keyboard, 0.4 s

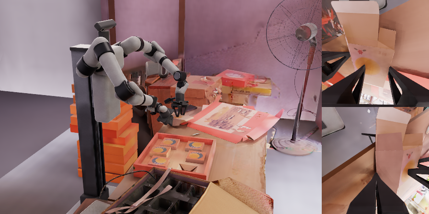R 58 808 1908, 36 85 38, 56 -53 64, 0. L 118 779 1987, 1 94 -33, 63 26 74, 50. Camera 824, 0 34 94, 100 0 0

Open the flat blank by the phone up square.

L> a10 r11 s12 k1 j1 x4
